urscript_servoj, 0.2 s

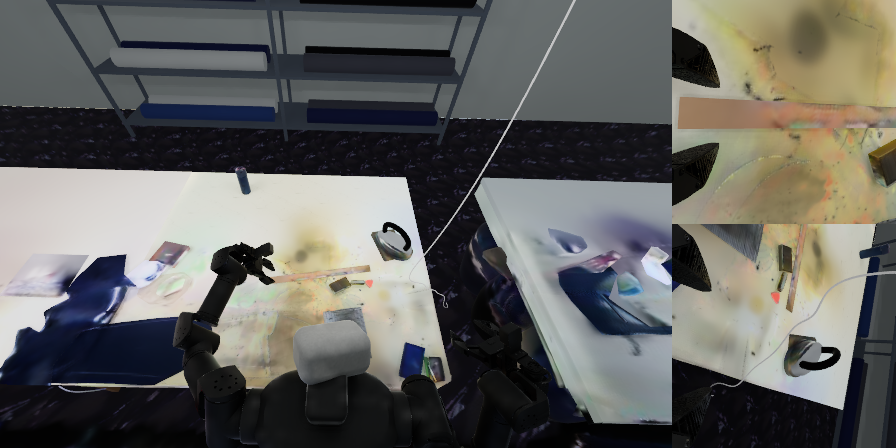R joints 21 -26 -71 -151 4 73 96, 275 -447 258, 76 30 -57, 39 -92 3, 92. L joints -51 41 -38 -71 -9 25 -83, 563 269 45, 8 -46 -89, -98 -18 0, 56. Camera -61 -7 1185, 64 -1 -77, 1 -100 2
servoj([0.3711, -0.4451, -1.2426, -2.6358, 0.0702, 1.2823, 1.6800]) # right
rq_move(0) # right
servoj([-0.8847, 0.7163, -0.6709, -1.2447, -0.1583, 0.4392, -1.4570]) # left
rq_move(100) # left

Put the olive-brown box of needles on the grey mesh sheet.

servoj([-0.8119, 0.6973, -0.6208, -1.4267, -0.1221, 0.6173, -1.3906]) # left
rq_move(87) # left
